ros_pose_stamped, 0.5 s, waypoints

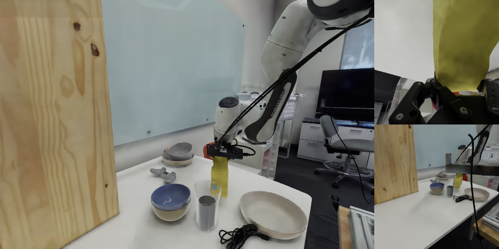R 559 -163 136, 30 -40 -86, 86 50 6, 62. Camera 185 522 463, 64 -75 -19, -76 -65 0
pose: {position: {x: 0.5585, y: -0.1634, z: 0.1363}, orientation: {x: 0.488, y: 0.833, z: -0.103, w: 0.239}}
gripper: {position: 0.0619}

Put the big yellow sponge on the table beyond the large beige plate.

pose: {position: {x: 0.5615, y: -0.1659, z: 0.1026}, orientation: {x: 0.487, y: 0.833, z: -0.103, w: 0.242}}
gripper: {position: 0.0240}
